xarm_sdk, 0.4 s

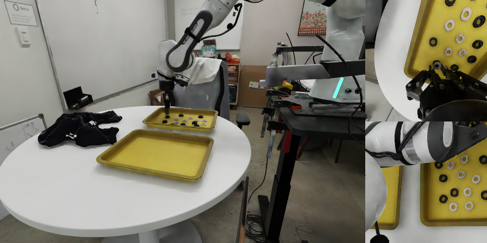R 697 -35 35, 2 1 -100, -33 94 0, 26. Camera 403 872 342, 21 -91 -36, -97 -22 -1
arm.set_servo_cartesian([697.3, -35.0, 35.1, -179.9, 1.3, -160.5])
arm.set_gripper_position(260)

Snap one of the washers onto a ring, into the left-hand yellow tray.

arm.set_servo_cartesian([695.6, -32.5, 41.4, -180.0, 0.0, -161.5])
arm.set_gripper_position(2)
